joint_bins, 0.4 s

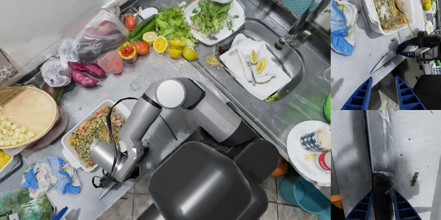R joints -113 -22 89 -99 79 -71 100, 249 74 24, 0 1 -100, 100 1 0, 27. L joints 39 97 25 -91 -23 -79 -54, 271 337 134, 14 -82 -55, -21 -57 79, 36. Camera 123 -4 959, 20 -19 -96, -69 -73 0

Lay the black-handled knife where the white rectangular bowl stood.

127 129 129 126 130 129 132 104 128 128 128 128 128 128 128 91
